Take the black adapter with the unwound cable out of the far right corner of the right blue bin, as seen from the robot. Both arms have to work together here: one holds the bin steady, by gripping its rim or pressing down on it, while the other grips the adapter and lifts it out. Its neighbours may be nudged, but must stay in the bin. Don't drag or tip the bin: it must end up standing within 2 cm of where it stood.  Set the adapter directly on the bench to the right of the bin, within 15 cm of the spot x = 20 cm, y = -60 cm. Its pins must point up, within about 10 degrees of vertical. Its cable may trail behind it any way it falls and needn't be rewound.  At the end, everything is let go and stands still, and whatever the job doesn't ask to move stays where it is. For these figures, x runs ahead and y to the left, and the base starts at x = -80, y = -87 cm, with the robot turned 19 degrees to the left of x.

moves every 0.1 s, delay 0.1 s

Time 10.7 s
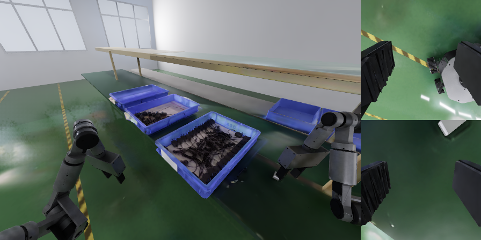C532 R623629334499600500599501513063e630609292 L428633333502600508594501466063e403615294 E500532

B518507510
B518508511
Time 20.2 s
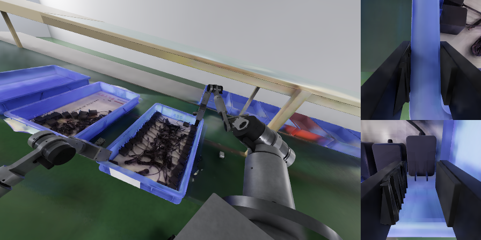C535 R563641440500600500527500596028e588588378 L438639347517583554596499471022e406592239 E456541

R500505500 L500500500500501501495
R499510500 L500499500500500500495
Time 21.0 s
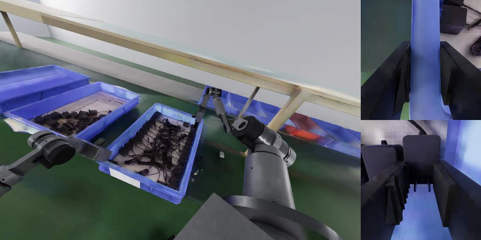C535 R563647440500600500528500596017e588590376 L438639347517583554596499471022e406592240 E456541

R500500500500500500491
R500500500500500500492
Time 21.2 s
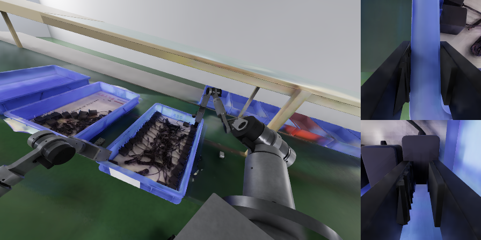C535 R563647440500600500528500596014e588590376 L438639347517583554596499471022e406592240 E456541

R500500500500500500493
R500500500500500500495
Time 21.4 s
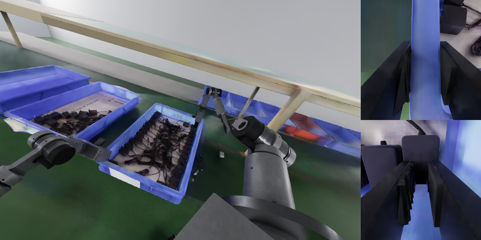C535 R563647440500600500528500596014e588590376 L438639347517583554596499471022e406592240 E456541

R500500500500500500495
R500500500500500500504
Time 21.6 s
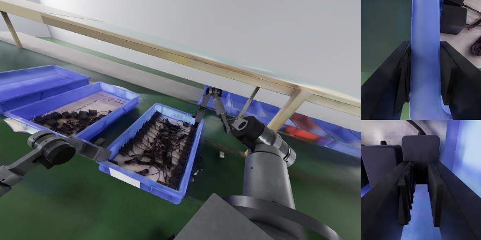C535 R563647440500600500528500596014e588590376 L438639347517583554596499471022e406592240 E456541

R500500500
hold
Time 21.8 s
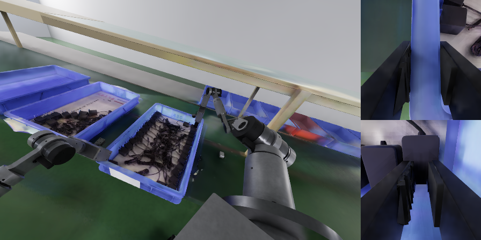C535 R563647440500600500528500596014e588590376 L438639347517583554596499471022e406592240 E456541

hold
R499485501
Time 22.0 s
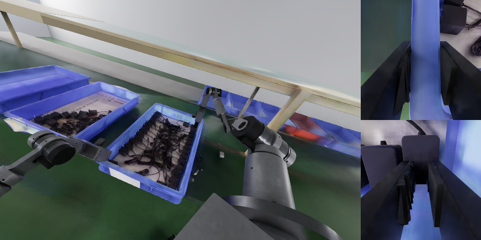C535 R563647440500600500528500596014e588590377 L438639347517583554596499471022e406592240 E456541

R497470501
R495465498504500499500
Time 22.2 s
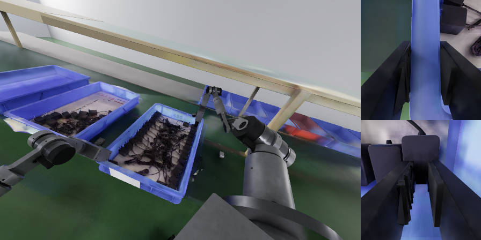C536 R562641440499600499528501596014e588588378 L438639347517583554596499471022e406592240 E456541

R494464494507500498500
R494474486512500496500
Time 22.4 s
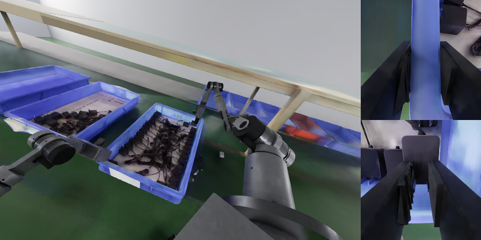C536 R561633438501600505528495596014e589588377 L438639347517583554596499471022e406592240 E456541

R494483481517500495500
R495488478517500494500
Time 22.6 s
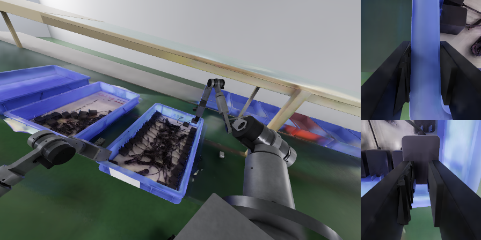C536 R559628434505598518528481594014e592592374 L438639347517583554596499471022e406592240 E456541

R495487478516500494500
R496474480513500496500
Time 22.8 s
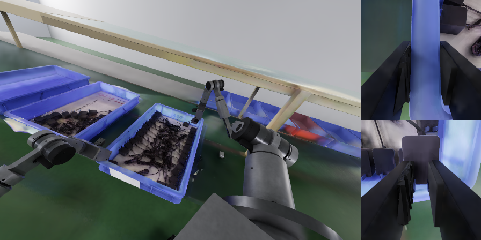C536 R558625430509595530528468591014e594595371 L438639347517583554596499471022e406592240 E456541

R496462482510500497500
R498453489505499499500
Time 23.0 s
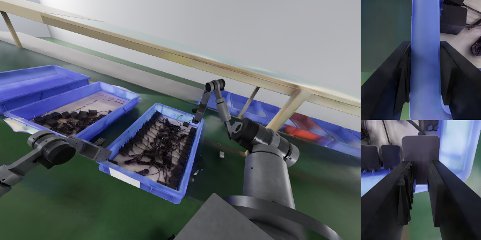C536 R557617425512592537527462588014e594594372 L438639347517583554596499471022e406592240 E456541

R499447494500499500500
R505449487497500501500
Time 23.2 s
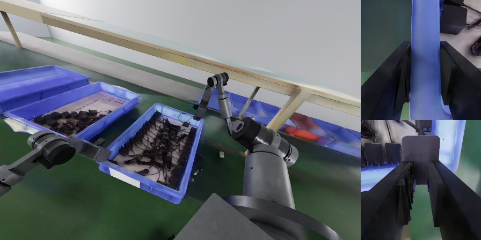C536 R557606423512592537526461588014e592588376 L438639347517583554596500471022e406592239 E456541

R511453479495500503500
R519473468493500503500
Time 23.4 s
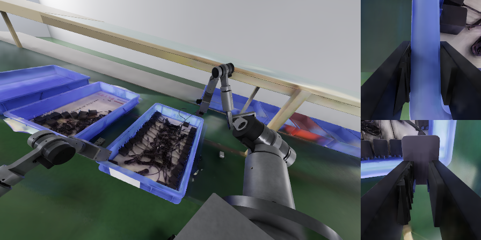C536 R559599419511594534526465590014e592584379 L438639347517583554596500471022e406592240 E456541

R525489459491500503500
R528498456490501504500
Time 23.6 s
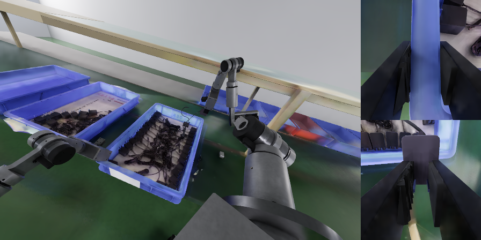C536 R566593409508596526527473592014e593581379 L438639347517583554596499471022e406592240 E456541

R528502456490501504500e529501488
R532503457491500503500e546494481
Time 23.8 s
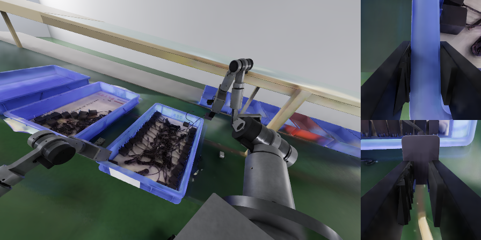C536 R571594399504598517529482594014e599581377 L438639347517583554596499471022e406592240 E456541

R537503459491500501500
R541504464493500500500
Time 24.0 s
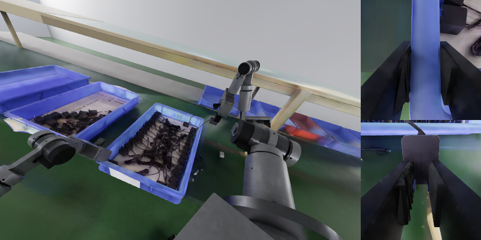C536 R579594390503599511529488595014e609581372 L438639347517583554596499471022e406592240 E456541

R545505467496500501500
R548506470497501500500
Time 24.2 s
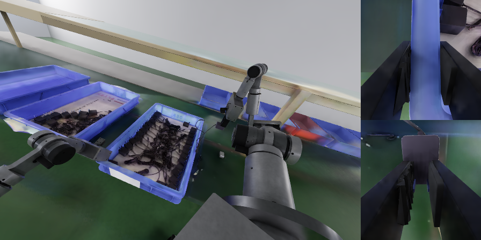C536 R588595383502600509528491595014e618581365 L438639347517583554596499471022e406592240 E456541

R548505472497501500500
R548505472497501500500e539501453
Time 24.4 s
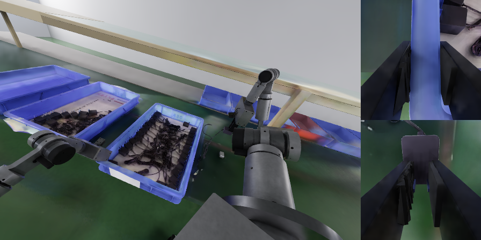C536 R599596377501600506528494596014e626582356 L438639347517583554596499471022e406592240 E456541

R548505472e536500448
R549505471497501500500
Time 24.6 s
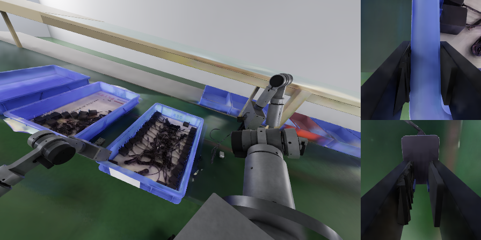C536 R607597372501600505528495596014e632582348 L438639347517583554596499471022e406592240 E456541

R548505471497501501500
R546511472498502501500
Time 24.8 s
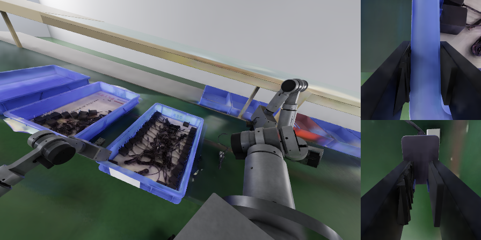C536 R619598365501600503527497596014e639583334 L438639347517583554596499471022e406592240 E456541

R545517473498502500500e520492426
R538527475497501500500e512493426
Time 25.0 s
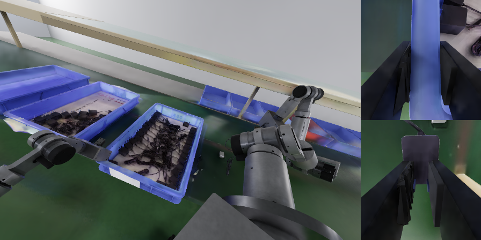C536 R629602360500600503528497596014e643582319 L438639347517583554596499471022e406592240 E456541

R534535476497501500500
R525543483
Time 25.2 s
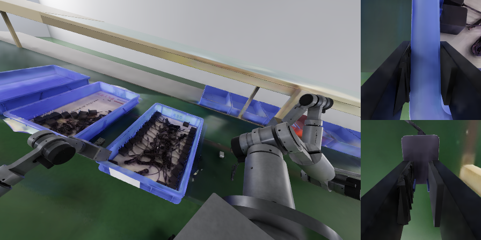C536 R636609356500600501528499596014e644583306 L438640347517583554596500471022e406592240 E456541

R516548487
R511550490
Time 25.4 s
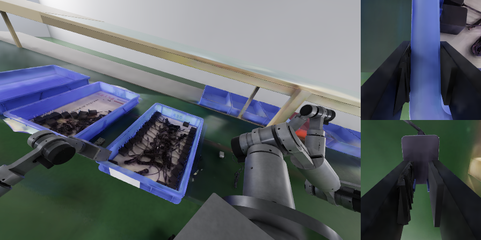C536 R641619353501600501528499596014e641587297 L438640347517583554596500471022e406592240 E456541

R508551492e485516473
R506549493e485513477
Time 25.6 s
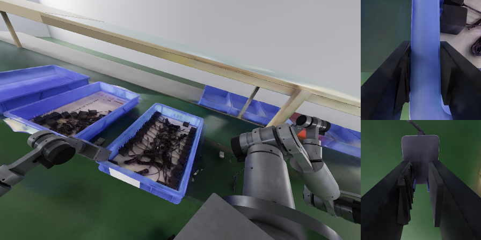C536 R643630352501600501529498596014e637591291 L438640347517583554596500471022e406592240 E456541

R507546493
R504533495
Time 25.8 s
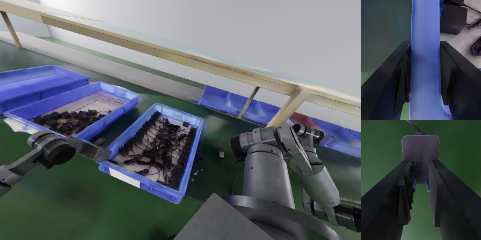C536 R645640351501600501529499596014e634594287 L438640347517583554596500471022e406592240 E456541

R501521497
R501514499
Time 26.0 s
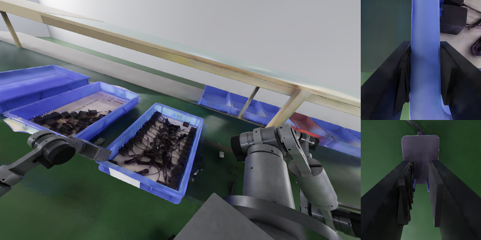C536 R645645350500600501529499596014e632596286 L438640347517583554596500471022e406592240 E456541

R500510499
R500505500
